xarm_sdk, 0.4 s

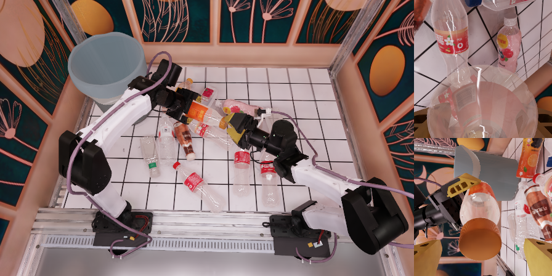R 278 -54 213, 52 85 -10, 4 -15 -99, 74. L 347 65 198, 27 -52 -81, 76 -40 51, 57. Camera -154 1 903, 48 2 -87, 3 -100 -1
right.set_servo_cartesian([278.2, -53.6, 213.2, -96.1, -6.6, -30.7])
right.set_gripper_position(647)
left.set_servo_cartesian([347.4, 65.4, 198.4, 147.5, 16.8, 52.1])
left.set_gripper_position(494)

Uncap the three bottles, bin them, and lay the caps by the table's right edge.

right.set_servo_cartesian([280.1, -47.4, 217.2, -95.4, -6.6, -30.2])
right.set_gripper_position(646)
left.set_gripper_position(471)
